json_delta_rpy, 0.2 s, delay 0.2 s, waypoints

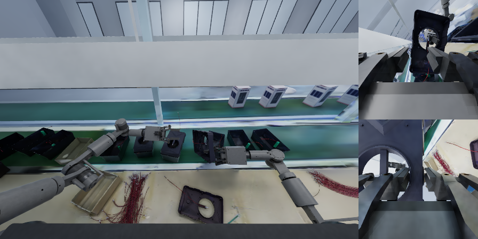R 491 -149 311, 16 96 -24, -66 -8 -75, 31. L 597 19 376, -9 -100 3, -75 5 -66, 39. Base. Camera 105 1 901, 77 1 -64, 0 -100 -1

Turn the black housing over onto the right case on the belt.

{"right": {"position": {"x": 32.4, "y": -31.6, "z": -9.1}, "rotation": {"roll": -10.2, "pitch": -5.8, "yaw": -2.3}, "grip": 0.00}, "left": {"position": {"x": 0.8, "y": 9.0, "z": -0.5}, "rotation": {"roll": 0.2, "pitch": -0.3, "yaw": 0.3}, "grip": 0.54}}
